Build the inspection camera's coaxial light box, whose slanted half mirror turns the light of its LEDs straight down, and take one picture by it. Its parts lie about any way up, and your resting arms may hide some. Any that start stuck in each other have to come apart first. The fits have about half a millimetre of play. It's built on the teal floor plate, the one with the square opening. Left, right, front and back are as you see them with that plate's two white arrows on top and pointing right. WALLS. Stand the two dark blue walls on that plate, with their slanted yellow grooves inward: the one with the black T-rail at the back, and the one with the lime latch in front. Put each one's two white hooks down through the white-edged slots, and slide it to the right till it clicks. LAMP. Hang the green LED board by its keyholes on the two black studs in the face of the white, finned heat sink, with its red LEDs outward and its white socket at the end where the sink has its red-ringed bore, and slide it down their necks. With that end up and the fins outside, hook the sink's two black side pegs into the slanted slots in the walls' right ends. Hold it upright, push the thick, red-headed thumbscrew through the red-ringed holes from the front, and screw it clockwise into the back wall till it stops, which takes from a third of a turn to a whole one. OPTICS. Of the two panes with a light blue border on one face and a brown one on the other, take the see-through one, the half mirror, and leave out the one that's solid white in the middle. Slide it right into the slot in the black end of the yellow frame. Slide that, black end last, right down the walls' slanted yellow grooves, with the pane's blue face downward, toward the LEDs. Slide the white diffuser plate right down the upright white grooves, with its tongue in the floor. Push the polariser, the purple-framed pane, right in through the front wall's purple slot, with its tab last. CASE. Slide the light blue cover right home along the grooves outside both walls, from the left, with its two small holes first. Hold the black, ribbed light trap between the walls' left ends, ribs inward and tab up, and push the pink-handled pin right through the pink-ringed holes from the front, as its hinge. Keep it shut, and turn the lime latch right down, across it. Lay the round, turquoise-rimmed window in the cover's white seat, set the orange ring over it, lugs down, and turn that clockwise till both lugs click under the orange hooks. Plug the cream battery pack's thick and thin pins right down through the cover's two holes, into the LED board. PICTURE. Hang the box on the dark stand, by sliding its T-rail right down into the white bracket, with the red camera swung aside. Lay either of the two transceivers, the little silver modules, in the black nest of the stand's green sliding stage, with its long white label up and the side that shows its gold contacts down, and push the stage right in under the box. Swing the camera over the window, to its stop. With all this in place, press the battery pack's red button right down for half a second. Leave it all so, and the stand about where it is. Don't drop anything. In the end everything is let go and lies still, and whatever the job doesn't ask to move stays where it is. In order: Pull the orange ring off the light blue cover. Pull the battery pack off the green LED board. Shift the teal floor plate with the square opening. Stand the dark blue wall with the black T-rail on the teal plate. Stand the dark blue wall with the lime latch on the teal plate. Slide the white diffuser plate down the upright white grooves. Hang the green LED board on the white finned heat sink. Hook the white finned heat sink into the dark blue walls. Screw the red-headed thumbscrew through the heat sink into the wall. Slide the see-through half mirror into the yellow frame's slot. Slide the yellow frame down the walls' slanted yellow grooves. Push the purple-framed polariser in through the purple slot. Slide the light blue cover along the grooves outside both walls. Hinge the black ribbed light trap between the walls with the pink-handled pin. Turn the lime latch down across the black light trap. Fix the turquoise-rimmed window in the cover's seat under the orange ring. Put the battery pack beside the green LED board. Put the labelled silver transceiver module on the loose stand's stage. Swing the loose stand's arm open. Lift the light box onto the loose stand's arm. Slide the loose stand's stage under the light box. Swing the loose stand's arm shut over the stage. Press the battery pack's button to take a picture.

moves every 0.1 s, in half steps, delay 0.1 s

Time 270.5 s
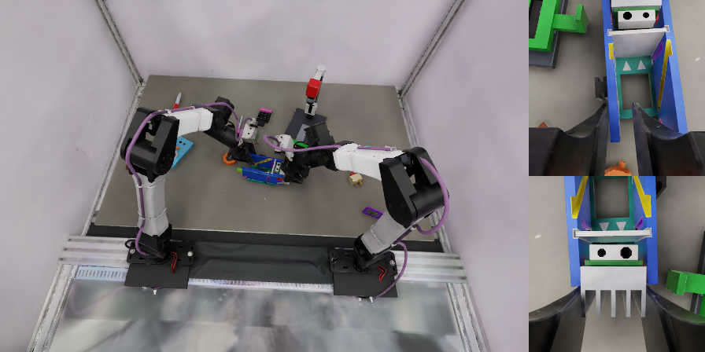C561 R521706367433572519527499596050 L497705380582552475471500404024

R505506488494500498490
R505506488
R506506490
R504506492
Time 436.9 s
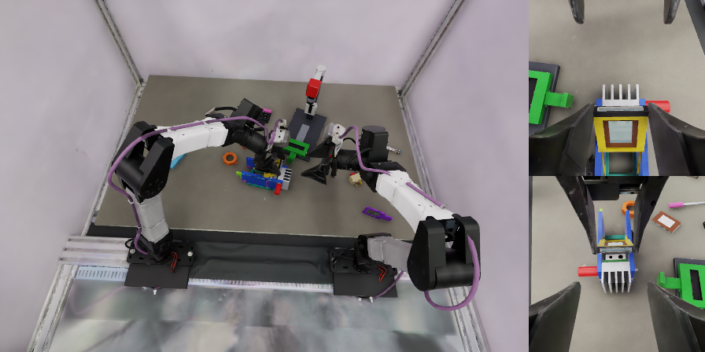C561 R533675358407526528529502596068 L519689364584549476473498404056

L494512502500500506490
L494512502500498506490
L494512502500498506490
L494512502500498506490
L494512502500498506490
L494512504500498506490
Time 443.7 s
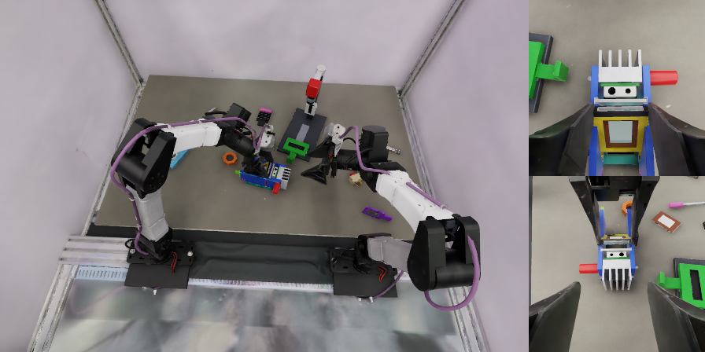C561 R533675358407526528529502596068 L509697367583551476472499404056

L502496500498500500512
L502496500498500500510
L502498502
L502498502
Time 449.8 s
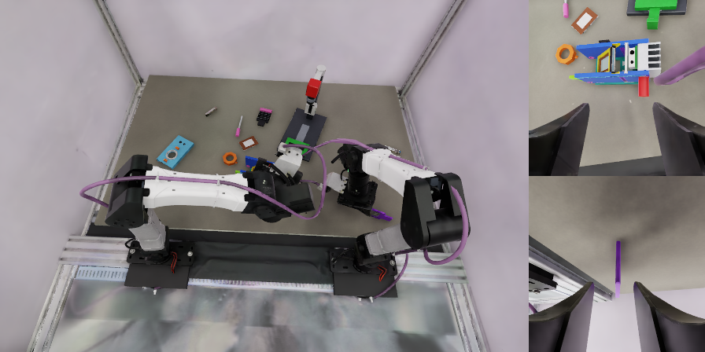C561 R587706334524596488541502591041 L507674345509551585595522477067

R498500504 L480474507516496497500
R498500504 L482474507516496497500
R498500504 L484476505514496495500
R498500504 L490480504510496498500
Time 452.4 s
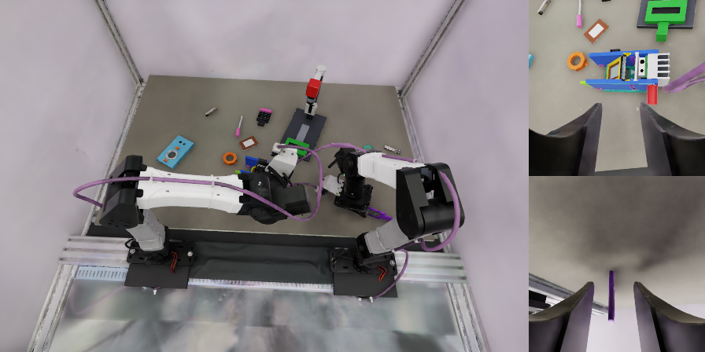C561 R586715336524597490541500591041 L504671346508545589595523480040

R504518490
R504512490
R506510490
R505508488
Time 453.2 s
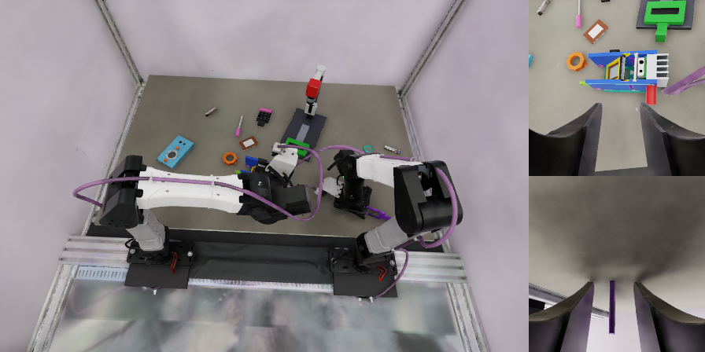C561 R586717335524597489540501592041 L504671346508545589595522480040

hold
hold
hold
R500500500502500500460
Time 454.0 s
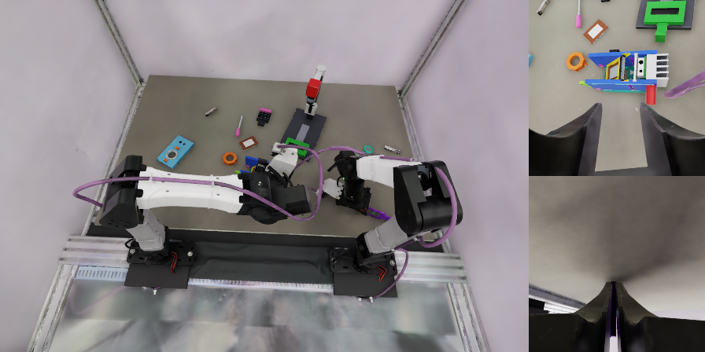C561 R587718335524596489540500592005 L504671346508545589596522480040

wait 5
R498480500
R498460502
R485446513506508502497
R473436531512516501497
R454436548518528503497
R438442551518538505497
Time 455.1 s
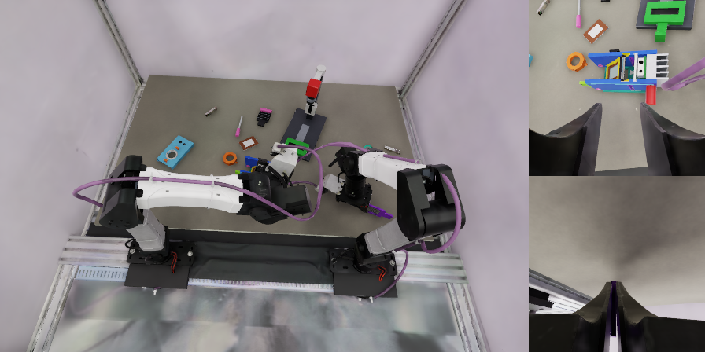C561 R584711338522597492544498590005 L504671346508545589596522480040

R446458535514534503497
R441462529510540506497
R437462527510542506497
R441462529510540506497
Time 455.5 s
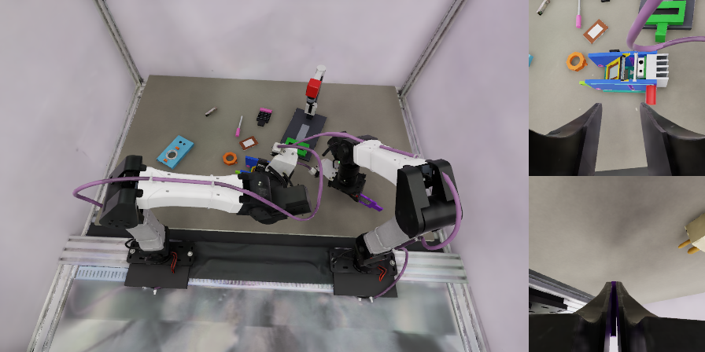C561 R576706344518598495557494582005 L504671346508545589596522480040

R432458535514542507497
R427458529512544507496
R433460525510540508497
R425458526510542510496
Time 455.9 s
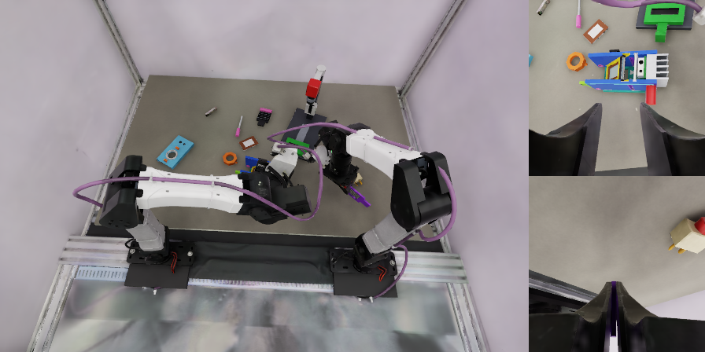C561 R566701350513599499570491571005 L504671346508545589596522480040

R423458522510544510497
R427458519508540510497
R419458522509542512497
R417458522509546512497
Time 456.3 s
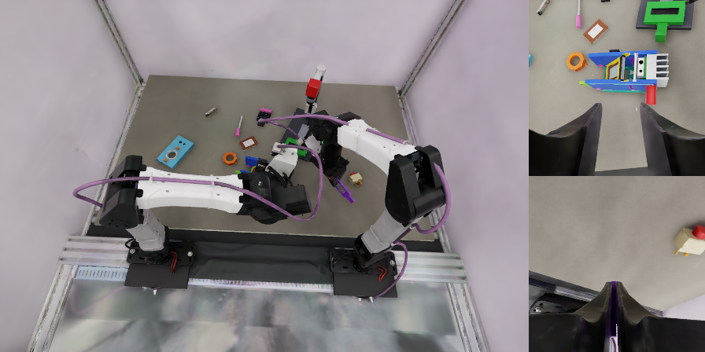C561 R556696354508600502581492558005 L504671346508545589596522480040

R425464522507542512497
R419468528507544514497
R419470532507546514496
R429474531505540512496
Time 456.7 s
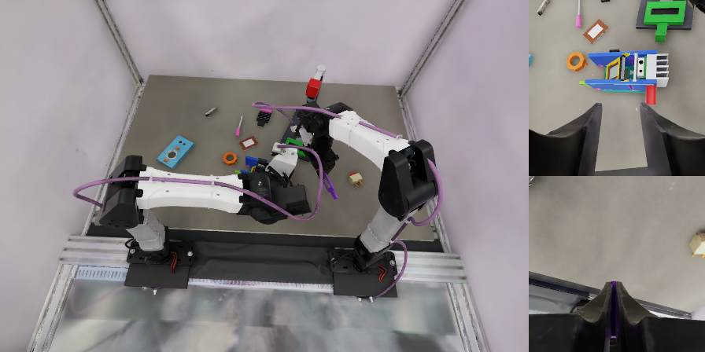C561 R546692358503600503591496541005 L504671346508545589596522480040

R422474536505542514496
R418474536505544516497
R427476533505540514497
R420476536505542516497
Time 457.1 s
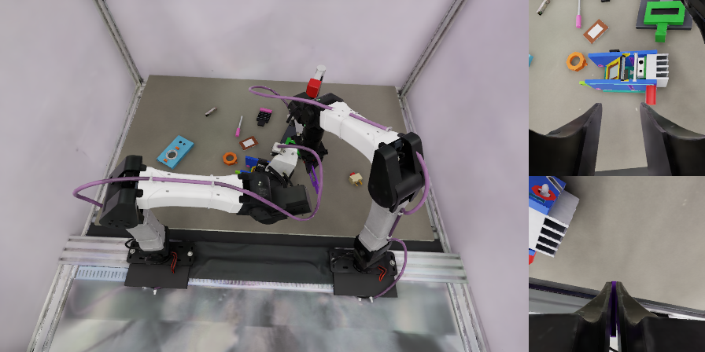C561 R536690364498600505597501524005 L504671346508545589596522480040

R416474536503544518497
R423476532503538516496
R417476532503540518497
R421476530501538516496
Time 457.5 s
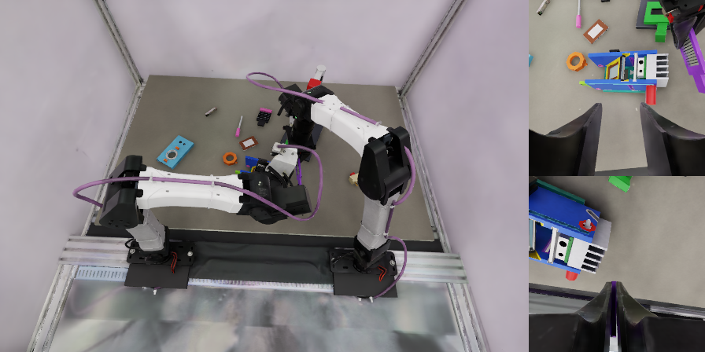C561 R527689368492600506599507508005 L504671346508545589596522480040

R421474532503538516496
R427478529501534516496 L498512510
R441482519501530514496 L499520518
R449482516501524512496 L497528524
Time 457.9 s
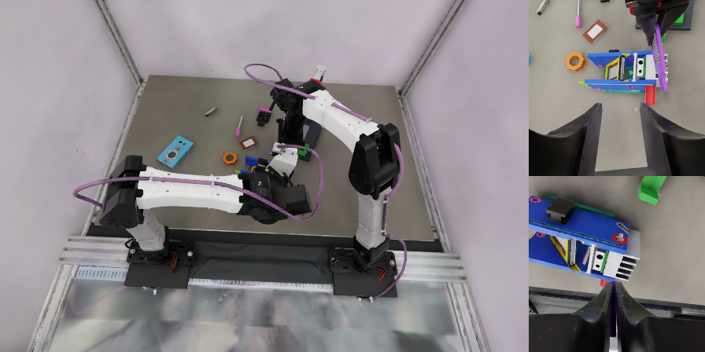C561 R518688372487599506599513492005 L506671346509544589596520480040

R455482514500520510496 L493532524
R459480514502516508496 L489530527498502504500
R460482510502514508497 L491524522
R464484508502512506496 L491524520
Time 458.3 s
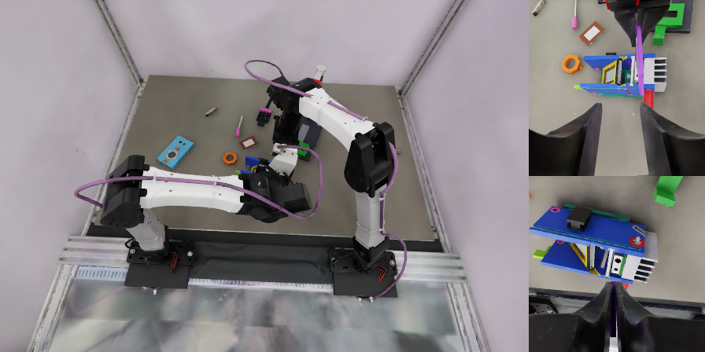C561 R514687374485599507598516485005 L505674349509543590596521481040

R466484508502512506496 L493520518
R467484512502512508496 L493520516494502502500
R470484509502510506496 L491518512494502502500
R476486507502506506496 L490516508494502502500
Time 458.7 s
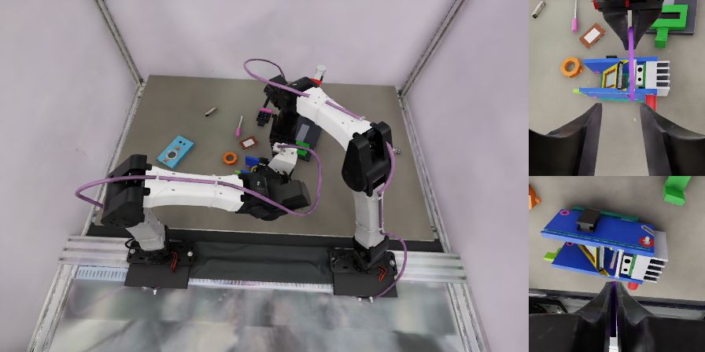C561 R512687374484598507597517480005 L506676351508543590596521481040

R478486505504504504496 L490516504494504502500
R482486503504504504497 L490516502492504502500
R482486505504502504497 L490514502492502502500
R482486505 L488512503492502502500
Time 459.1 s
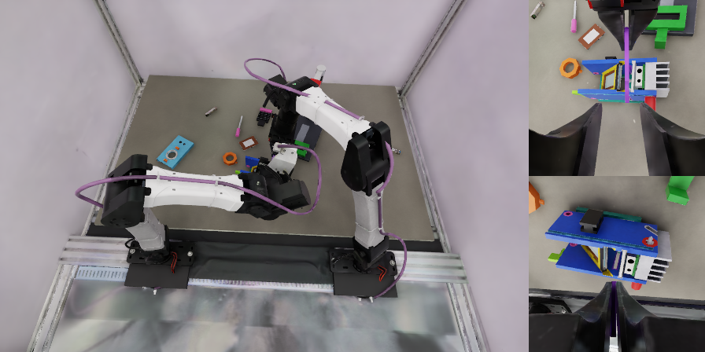C561 R511686374483598507596518479005 L506677351509543590596521480040

R484488505 L488508503494502502500
R488492503 L492504500
R496498500 L498496498
L502494500
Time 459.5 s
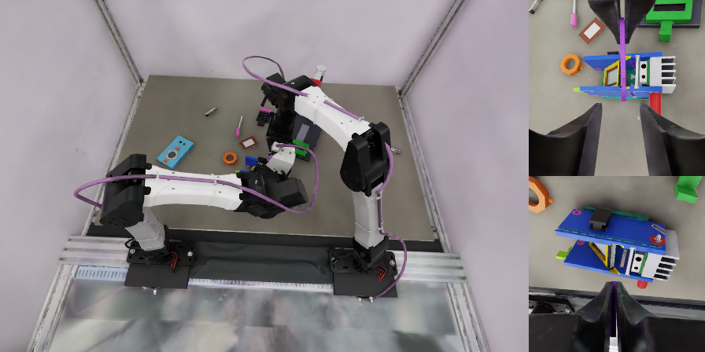C561 R509685375482598508596519479005 L504678352509546589595522479040

hold
hold
hold
hold
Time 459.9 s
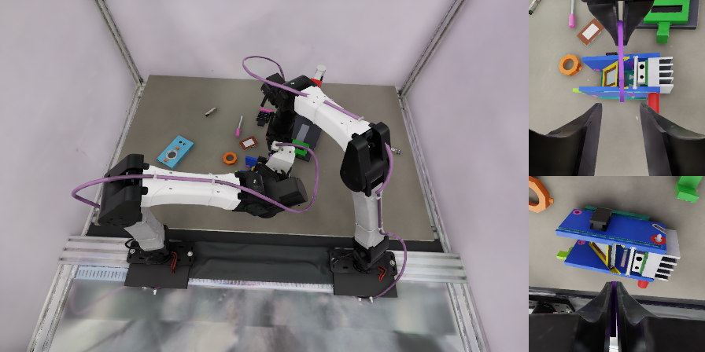C561 R509685375482598508596519479005 L505678352510546588595521479040

L500506506
L501512512
L503518518
L503522520
L507516514
L507518512
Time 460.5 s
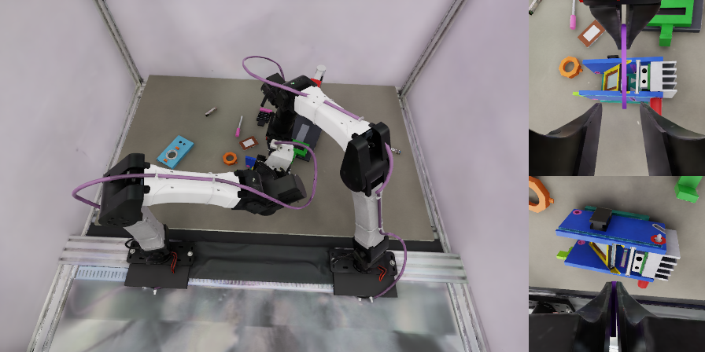C561 R509685375482598508596519479005 L504679354509545589596521480040

L506520510
L504524510
L505526512
L505526512
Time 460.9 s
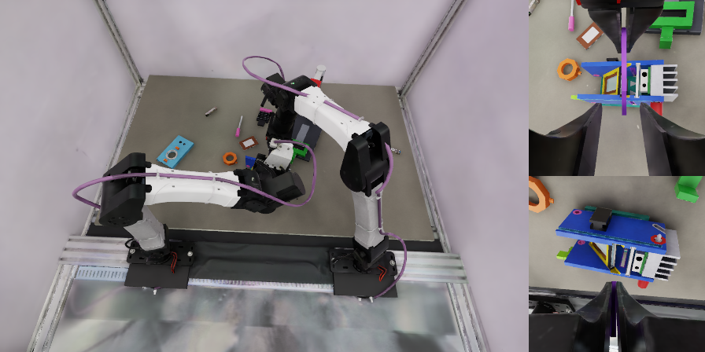C561 R509685375482598508596519479005 L504680356509545589596520480040

L504524510
L504522506
L506518502
L506518500
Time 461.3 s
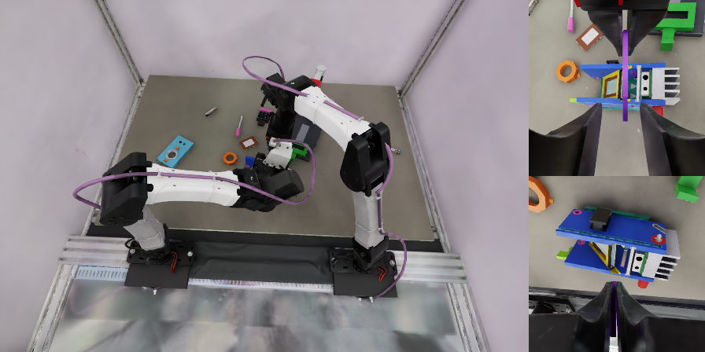C561 R509685375482598508596519479005 L504681357510545589596520480040

L504518500
L504518500
L502518500
L502516500
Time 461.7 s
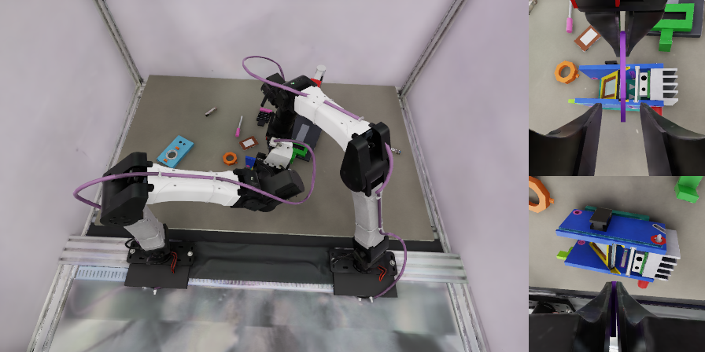C561 R509685375482598508596519479005 L505682357510545589596520479040

L500510500
hold
hold
hold
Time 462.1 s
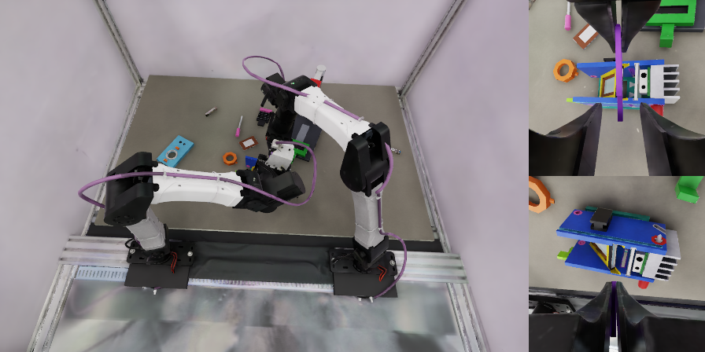C561 R509685375482598509596520479005 L505684357509546588595521479040

L500502506500498500460
L501504512500498500460
L501504512500498500474
L500504508
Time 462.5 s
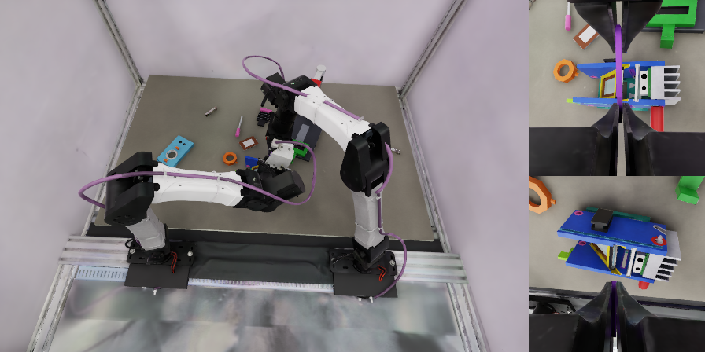C561 R509685375481598509596520479005 L505684358509546589596521480004

R502500496 L500504506
R502500496 L500504504
R502500496 L500502504
R502500496 L500502504
R502500496 L500502504
R500500496
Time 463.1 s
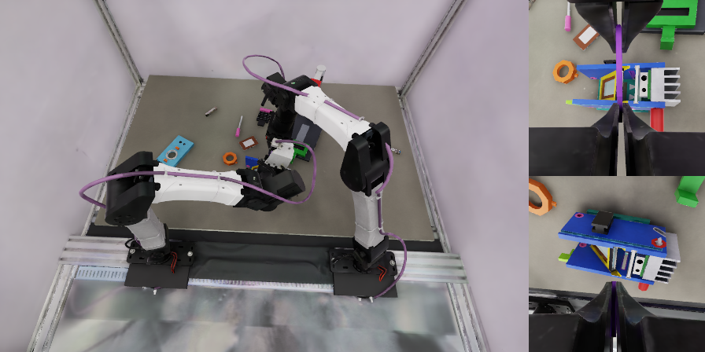C561 R509685376482598510596520479005 L505684358509545589596521480004

R500500496
R498500496
R498498496
R498498496
R498498496
R498498494
R498498494
R500498494
R500498494498500500514
R500498494498500500514
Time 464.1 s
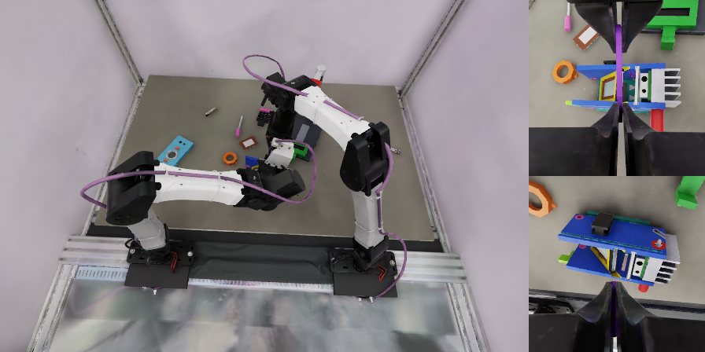C561 R509685376482598510596520479005 L505684359509546589596521480004

R500498496498500500513
R498498504 L502496496
R497498512506502500500 L504490494
R499500514506502500500 L504490494
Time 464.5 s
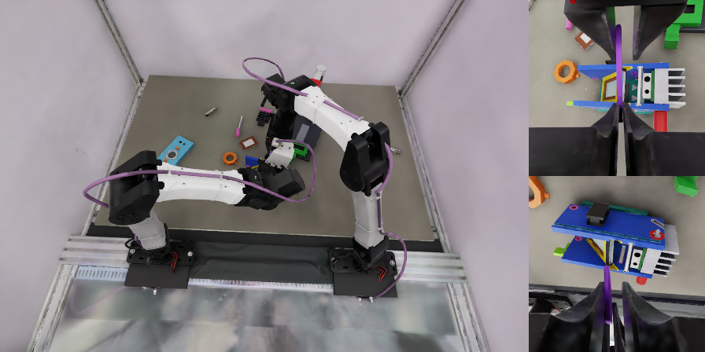C561 R509685373482598506596519479018 L504685360507546588595523480005

R499502512506502500500 L504490494
R503488516 L504492494
R505474520 L502492496
R509462522 L502490498
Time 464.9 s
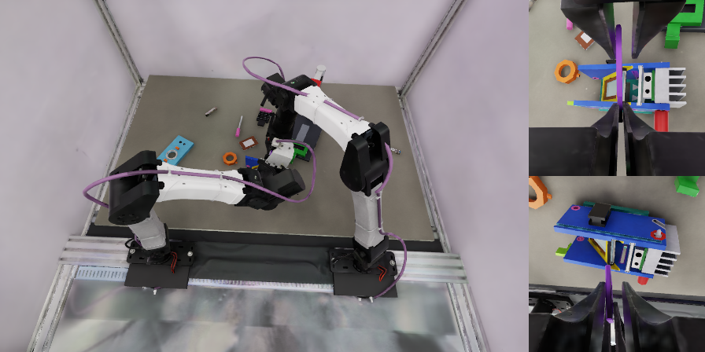C561 R508683375481598508596520479018 L504685359507546588595523480005

R519460517 L502490498
R522482507496500494500 L502492498
R518496501496498494500 L504494498
R518506501496498496500 L504496496
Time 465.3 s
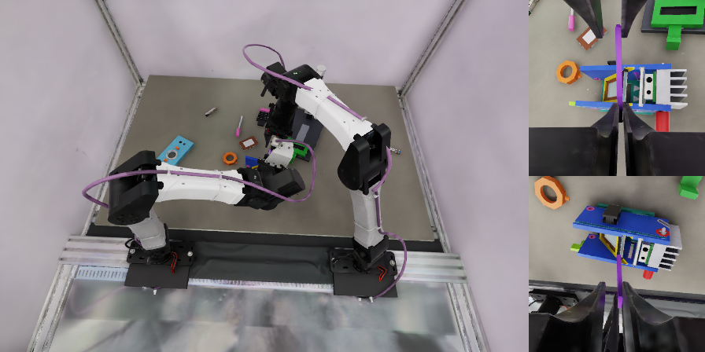C561 R508677376480597510595522479018 L504685360507545589595523481005

R516510501496498496500 L504496498
R514510501 L504498498
R514510503
R514510503
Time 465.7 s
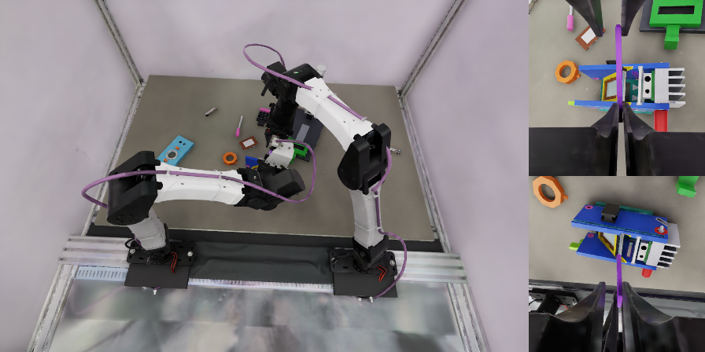C561 R509677376481598510596521479018 L504685359508546589595523480005

R510510502
R506508498
R502506496
R500504496
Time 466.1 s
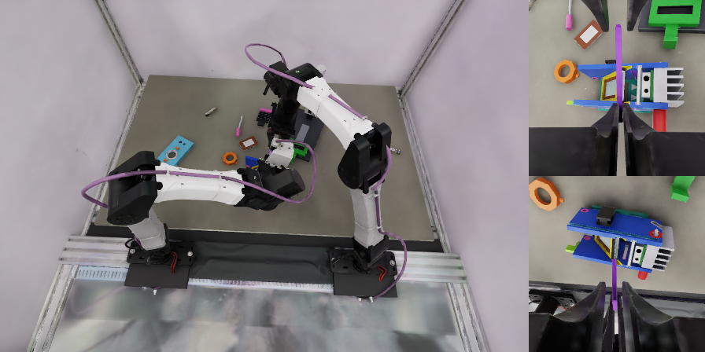C561 R510677377481598509596520479018 L504685359508546588595522480005

R500504496
R500504496
R500502496
R500502496
hold
R506494494504492510540 L495496488494500496496
R509484488509482520540 L493496474488502495496
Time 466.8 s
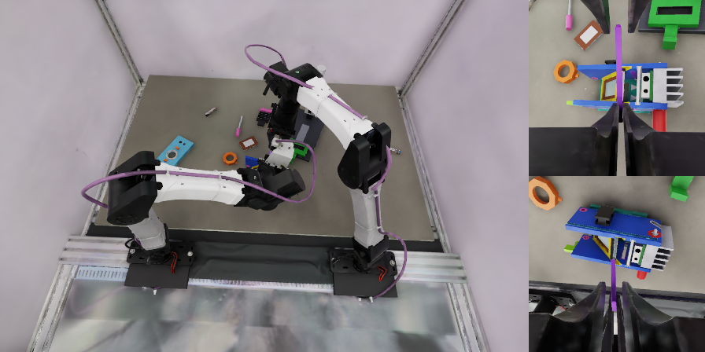C561 R511678376482598508596519480028 L505685359508546588596522480005

R511472485517472531540 L485496447482502493496
R508440498530468543516 L478500425480504493496
R500424506540466548511 L466516412478504495496
R494426510544464546500 L454532410476502497496
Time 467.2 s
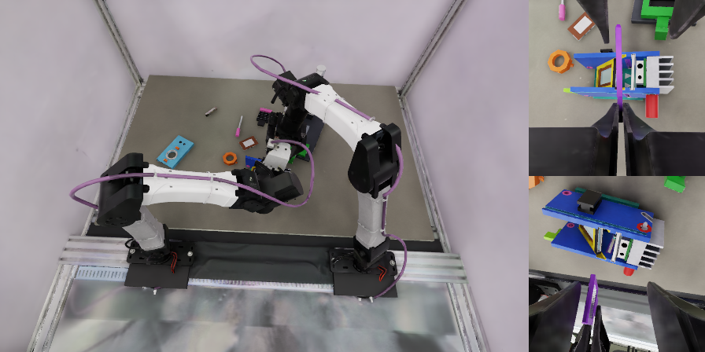C561 R515680371472596506595528491071 L504681350514551585596513476005

R488444511538470536500 L451540432480500503496
R488456511536470534500 L451564446478498507496
R492462508538468536500 L460582458478498507496
R498462504542466538500 L466600466476500505496
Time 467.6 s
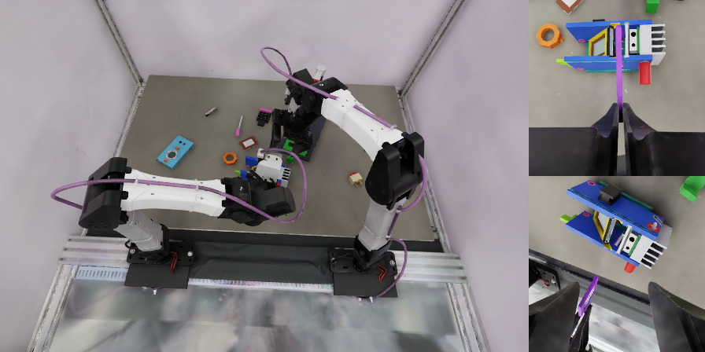C561 R516677370459590510591541507071 L501684341517558580597506475005

R500454504548464540500 L473608471474502503496
R494450508554464542500 L487604481474502497496
R492454510556462539500 L498598490476502491496
R492464510558462537500 L504588502482502493496
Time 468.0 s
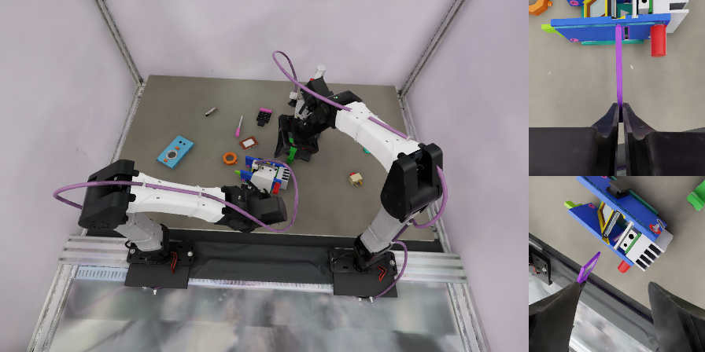C561 R520677366445582516582550526071 L497697337518566572596504473005

R493468512558462537500 L503584512488500497496
R493474512560464535500 L505570518494502500496
R493472512562464535500 L505564522496502506496
R491474512564464533500 L497556522498504508496
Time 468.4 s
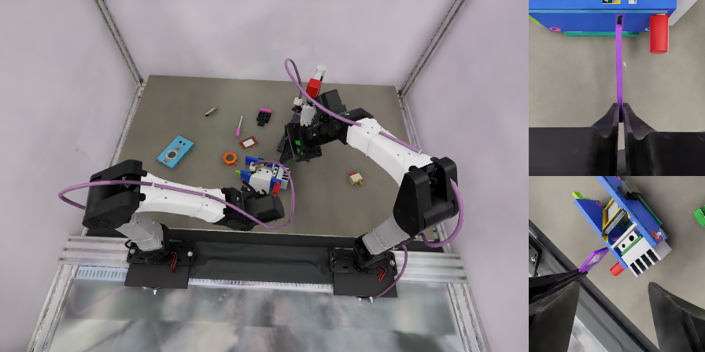C561 R522680364434572520571553545071 L499704339521568570596497474005

R493476512566464533500 L495548522498504510496
R493480514568464531500 L489542515498504510496
R495484512570466531500 L486538509499504512496
R493484514571466529500 L482538505497504514496
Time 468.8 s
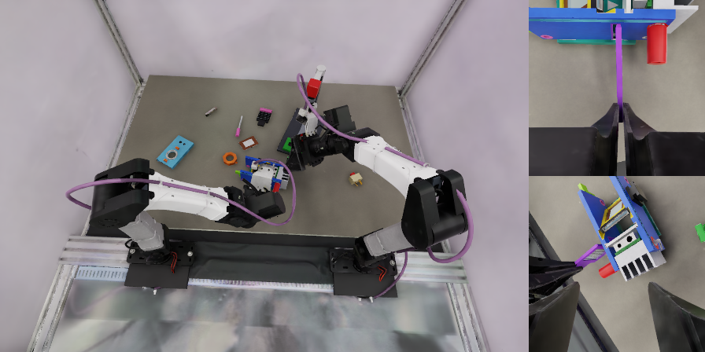C561 R524685362424561523559549564071 L501706341523568570596495474005

R493484512571466527500 L480540503497502514496
R493484514573466527500 L478540503497502514496
R495486514575468524500 L478538503499502514496
R497488514573470525500 L480534503499502514496
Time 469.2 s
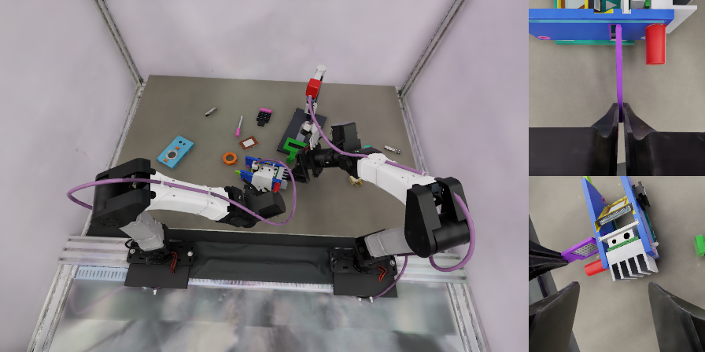C561 R526692359417550525546538580071 L500708341521569569596497473005

R495482514569472523500 L486522501498502510496
R493472518565476521500 L496506500
R489464521553480516500
R491468518545484514500
